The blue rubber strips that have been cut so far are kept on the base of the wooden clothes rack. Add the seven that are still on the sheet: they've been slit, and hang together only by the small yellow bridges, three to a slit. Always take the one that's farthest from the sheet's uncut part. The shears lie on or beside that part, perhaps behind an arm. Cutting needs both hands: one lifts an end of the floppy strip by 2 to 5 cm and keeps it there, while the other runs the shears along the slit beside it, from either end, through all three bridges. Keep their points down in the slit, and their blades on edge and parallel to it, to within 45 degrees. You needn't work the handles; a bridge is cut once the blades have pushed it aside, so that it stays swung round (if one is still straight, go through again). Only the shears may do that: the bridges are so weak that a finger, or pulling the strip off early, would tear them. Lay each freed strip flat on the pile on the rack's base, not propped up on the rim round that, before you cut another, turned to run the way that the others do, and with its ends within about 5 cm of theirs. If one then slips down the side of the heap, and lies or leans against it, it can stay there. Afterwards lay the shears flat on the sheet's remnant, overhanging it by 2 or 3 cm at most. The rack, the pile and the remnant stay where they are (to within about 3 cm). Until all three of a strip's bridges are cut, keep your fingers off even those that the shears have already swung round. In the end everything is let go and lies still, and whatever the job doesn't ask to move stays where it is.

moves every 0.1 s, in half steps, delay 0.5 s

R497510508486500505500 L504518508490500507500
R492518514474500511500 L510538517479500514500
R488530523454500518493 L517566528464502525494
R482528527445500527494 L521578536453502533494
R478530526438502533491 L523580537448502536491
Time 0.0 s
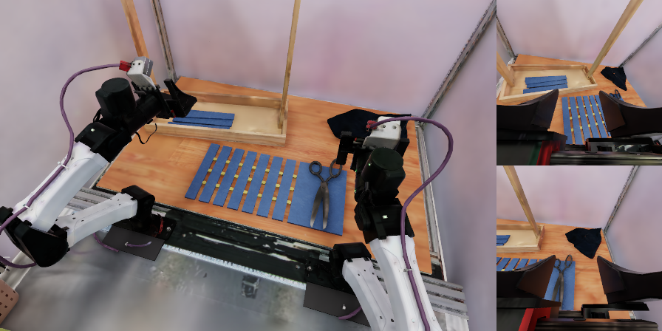C550 R576633379528501596595489472090 L454625417550504587583469453089

R476540522434502535495 L520582537447502538495
R474548518430502537492 L518586536446502539492
R475550514427502538495 L517588535446504539495
R472548511427502538493 L515588534443504540492
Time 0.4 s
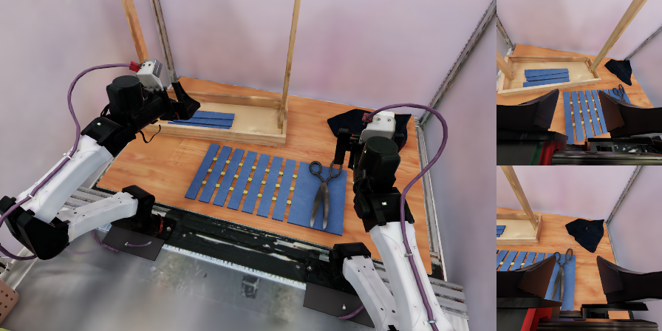C550 R575638382528518594596487474086 L456634420549519585585470457086

R468544509427502538495 L513582532446504539495
R466540505429502539492 L515580534446504539492
R468538503427502538495 L513584532443502540495
R469538502427504538493 L510584530443502540492
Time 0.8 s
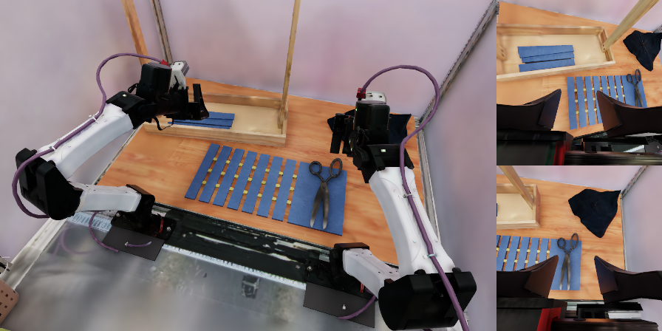C550 R572644389524554581597492477077 L461650427542554573591476465077

R467536501425504537495 L510584527443504540495
R470558490425504531495 L504570518451504536494
R473578480422504527500 L499556512456504532500
R479586467431504519500 L491526498470502523500
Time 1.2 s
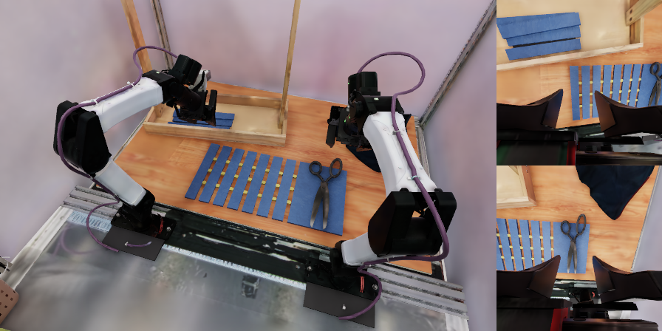C550 R569653395514583554597499478068 L465666434529581551594485470069

R485578466443504513500 L487502490484502515500
R490536473468504506500 L484488485493502510500
R493502480485504504500 L487482490498502506500
R495482484495504504500 L491482496
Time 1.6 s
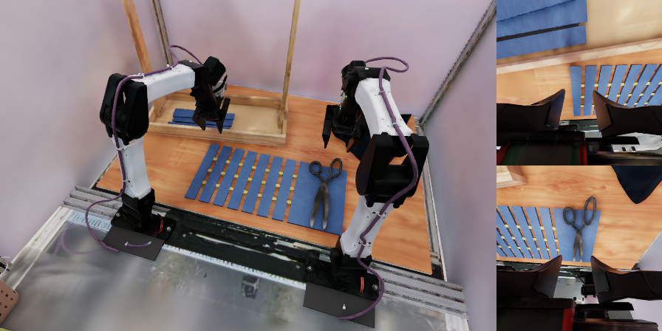C550 R566663401501598520597504476062 L469681441513596526596494472061

R495480486496504502500 L491482498
R495480486 L493482500
R495480486 L494486501
R496480489 L496490502
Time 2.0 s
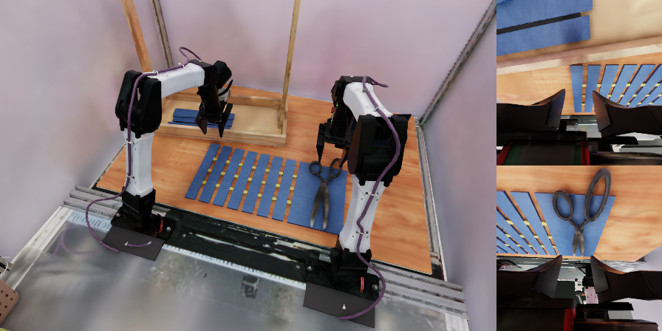C550 R565678399496600493597502475061 L469685440507598516596498472061

R496484495 L497492500
R498488496 L499492502
R498492499 L502494501
R500494500 L503494502
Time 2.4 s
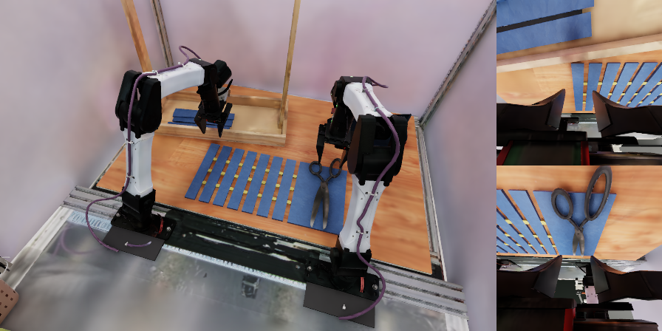C550 R565677398496600492597502474061 L468683440506599515596499471061

R500494503 L503494502
R500494503 L502496501
R500494503 L502496501
R502496501
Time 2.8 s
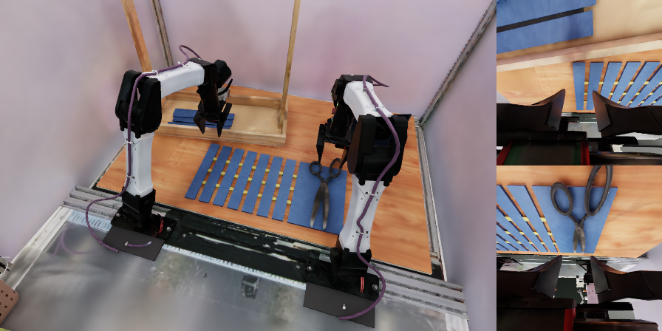C550 R564676397495599490596502473061 L467683440505599515596500471061

hold
hold
hold
hold
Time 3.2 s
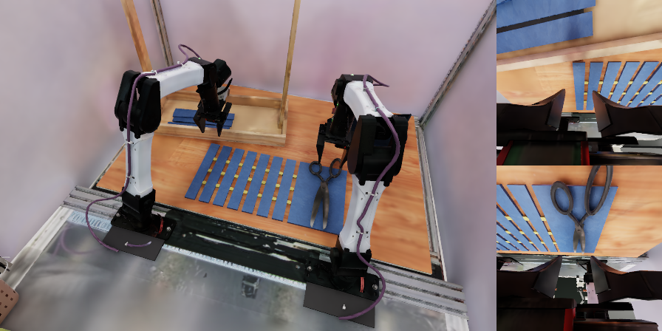C550 R564676396495599490596502473061 L467682440505599516596500471061

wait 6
R501532498494500501494
R502560497492500501494
R503588492486500502489
R504608488480500500493
R503610492480498500495
R502596494482498501500
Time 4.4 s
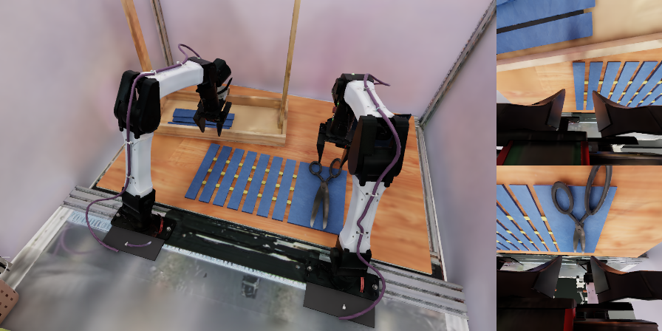C550 R564675397495600491596502473061 L467682440505599516596500471061

R502584494487498500500
R502570491490498500500
R501564488492498501500
R501562488490498500500
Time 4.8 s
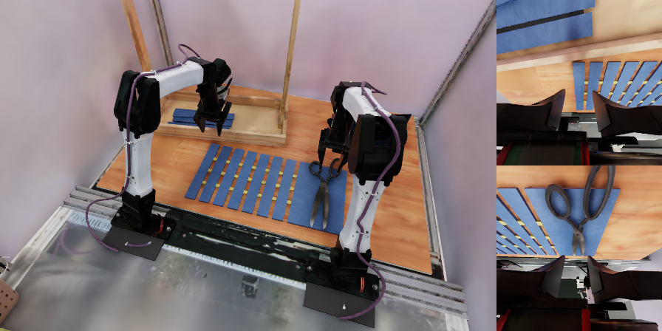C550 R565683396495599488596502472050 L467682440505599516596500471061

R501558486490498500500
R501554486490498500500
R500550483490498500500
R500544483490498500500
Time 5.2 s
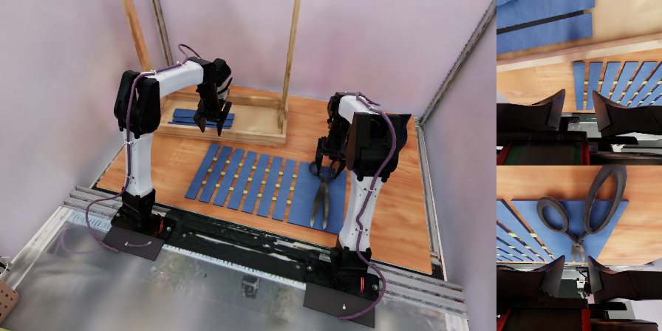C550 R565692397495599485596501472050 L467682440505599516596500471061

R500544483487498500500
R500546480487498500500
R500544480487498500500
R500538480487498500500
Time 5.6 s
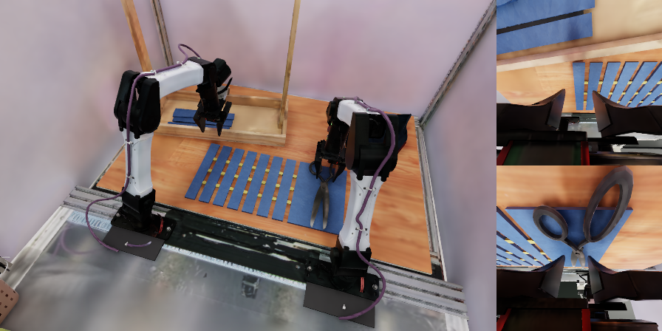C550 R565696397495599486596501472050 L467682440505598516596500471061

R500532480487498500500
R500530480487498500500
R500530480487498500500
R500528480489498502500
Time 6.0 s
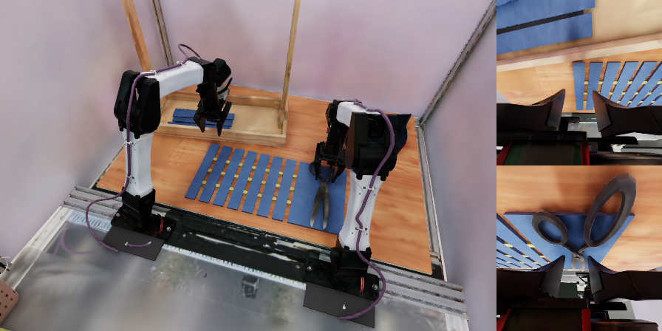C550 R565698398495599486596501472050 L467682440505598516596500471061

R500526480490498500500
R499516484493498500500
R500506493
hold
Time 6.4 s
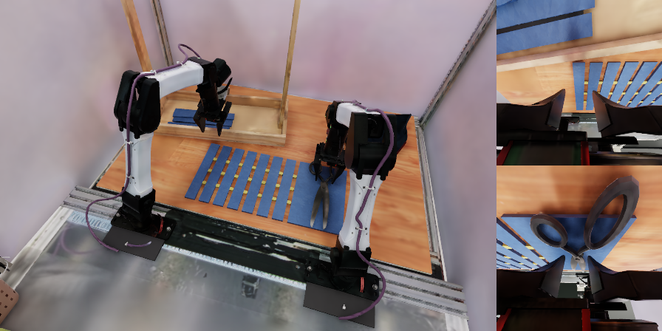C550 R565699398495599486596501472050 L467682440505598516596500471060

hold
R500506500
R500512500
R500512500
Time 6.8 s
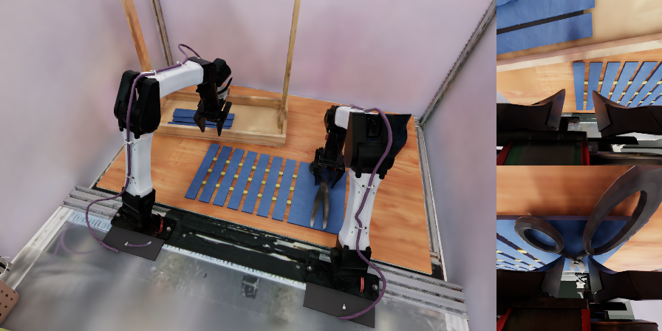C550 R565703395494598481596500472050 L467682440505598516596500471060

R500512500
R498512499
R501512498
R501512498
R500512497
R500512497
R500512497
R500512497
R500512497499500502460
R500512497499500502460
R498510499499500502463
R497512500500502500475
R499512502500502500475
R499512502500502500475
R499492502
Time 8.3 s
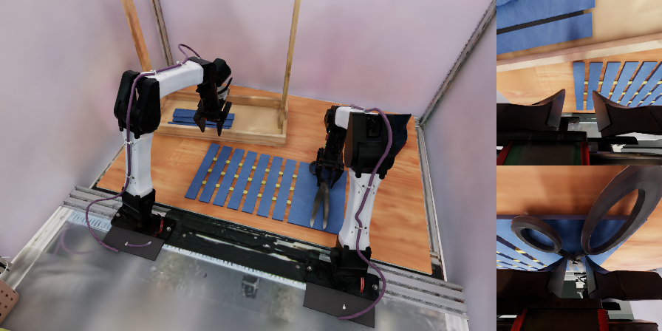C550 R565703395495598481596500473032 L467682440505598516596500471060

R499474502
R499444502
R499414504
R499388504
R499368502
R499388492
R498410479
R498430473
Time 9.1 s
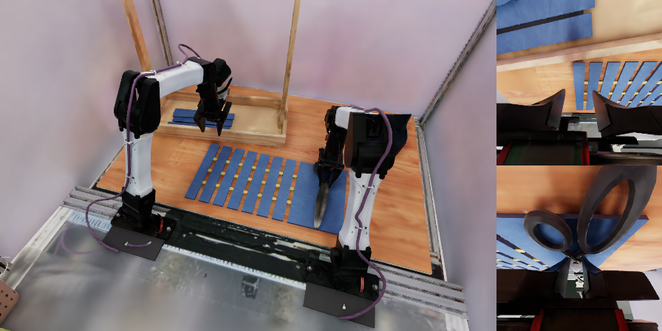C550 R565702395495598481596500473026 L467682440505598516596500471060

R498436476
R498438483
R498438486
R497440488
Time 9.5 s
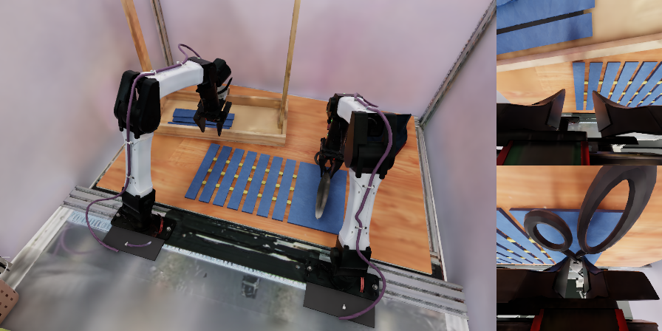C550 R566694398495598483596500473026 L467682440505598516596500471060

R498448489
R498462489
R498484489
R499504492
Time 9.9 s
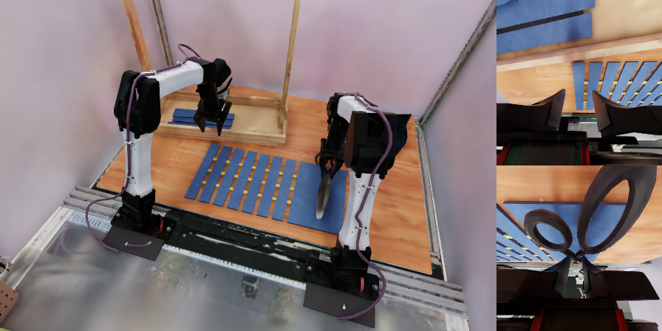C550 R565693397495598480596500473026 L467682440505598516596500471060

R498512499
R499514502
R500514503
R500514503
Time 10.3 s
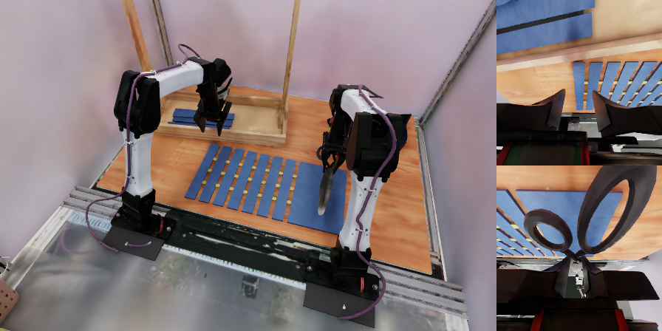C550 R565685396495598483596501473026 L467682440505598516596500471060

R488502503503492502490
R473490502506482505490
R455470504514468508490
R436452505520456510490
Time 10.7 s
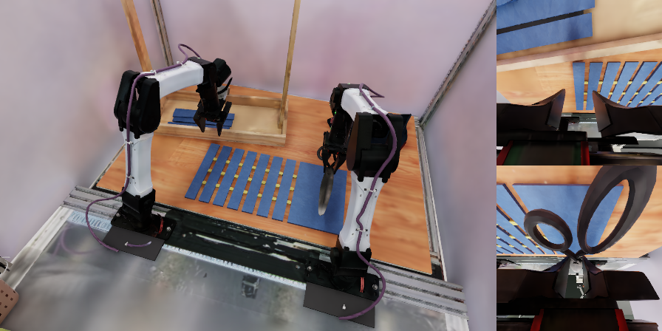C550 R565684395495598482596500473026 L467682440505598516596500471060

R424434505528448513490
R421416506532446517490
R425410507535444516490
R428412506535444516490
R426424502532444517490
R423436500532444517490
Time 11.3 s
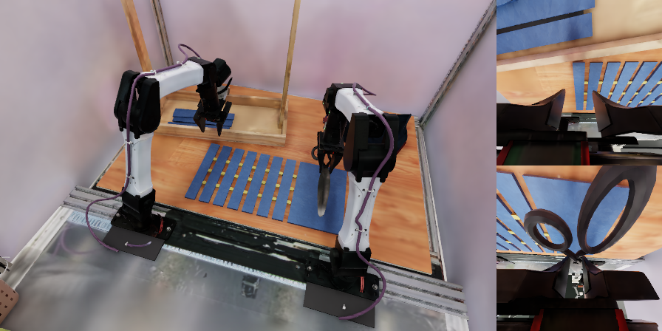C550 R560683395495598483599502484026 L467682440505598516596500471060

R420440503534444518490
R419440505536444519490
R417440511537444520490
R416440515540444520490
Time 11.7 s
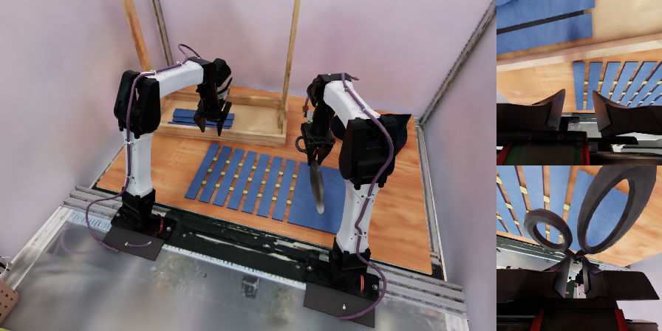C550 R549673395493600494599508509026 L467682440505598516596500471060

R412440517543442522490
R410438518545442523490
R407438518545442526490
R404436521547444527490
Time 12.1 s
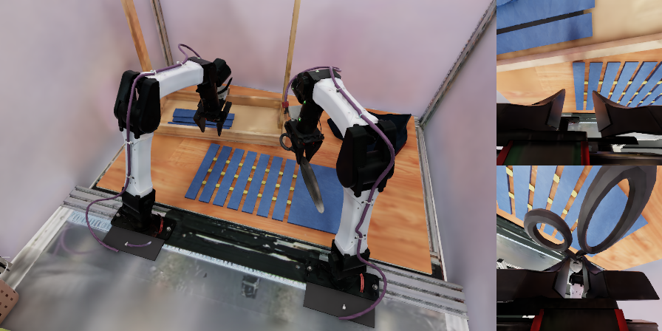C550 R539667392488599500593511534026 L467682440505598516596500471060

R400436523549444529490
R398434524549444529490
R396432522550442530490
R394432521551442533490
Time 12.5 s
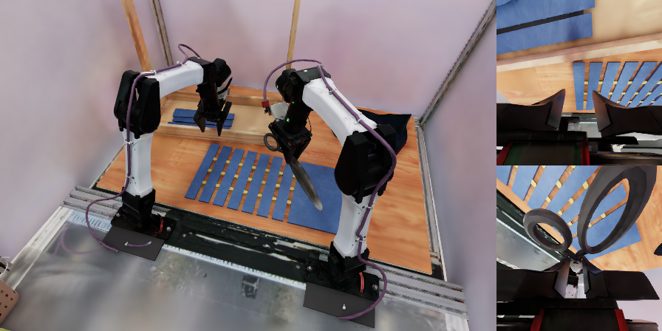C550 R529662389483598504581512557026 L467682440505598516596500471060

R393432520554442535490
R390432518553442537490
R386434515554442538490
R386440512551442538490
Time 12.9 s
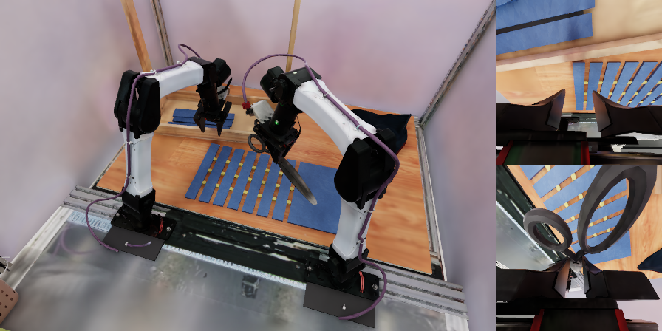C550 R519658387476597508564509576026 L467682440505598516596500471060

R384446511550442537490
R383448510550442537490
R382450507550444540490
R380450503552442544490
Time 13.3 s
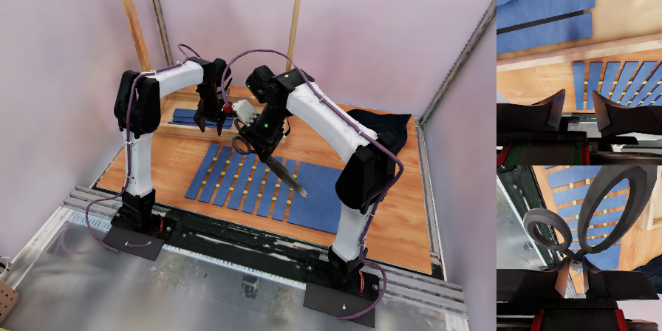C550 R508654384466593513542503591026 L467682440505598516596500471060

R380446500553442547490
R376440500554442548490
R370436500556442552490
R366436500555442553490
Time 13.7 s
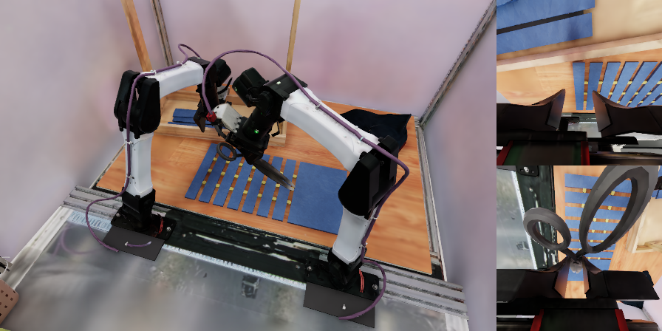C550 R498652381457589513519494598026 L467682440505598516596500471060

R368442496555442556490
R369446492555442556490
R370454488557442560490
R368452484558442563490
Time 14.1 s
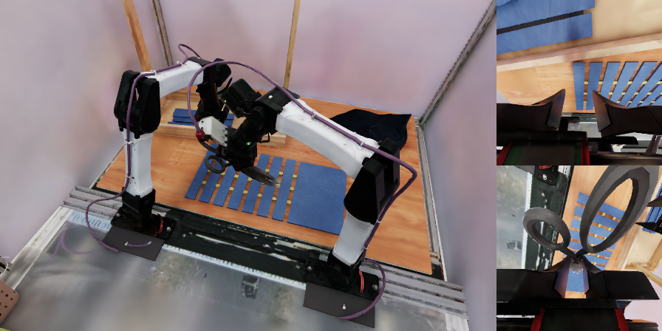C550 R489653376449585511495485599026 L467682440505598516596500471060

R365450484557442567490
R362442485557444570490
R367430488555448571490
R373420490551452568490
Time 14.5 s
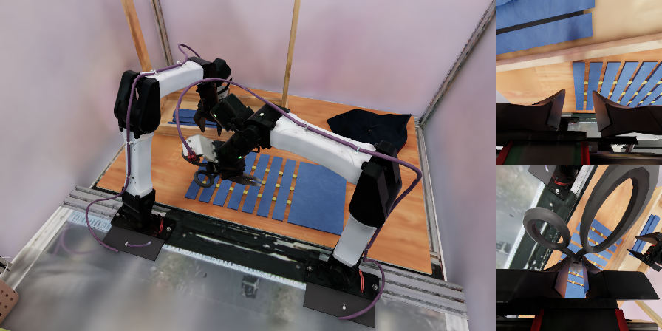C550 R479658370441580506474473593026 L467682440505598516596500471060

R390406500545464563490
R406400510539474559490
R421404516531482553490
R431410516526484549490
